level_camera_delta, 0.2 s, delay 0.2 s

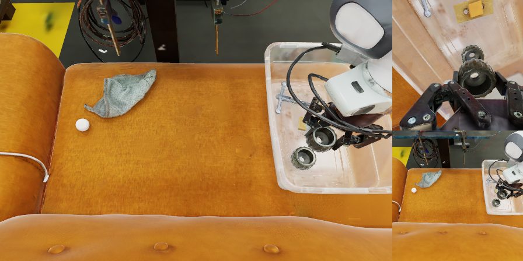R 283 515 233, -7 100 -4, 86 4 -50, 61. Camera 657, 0 90 44, 100 0 0

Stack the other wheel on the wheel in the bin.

R503567495499500498485
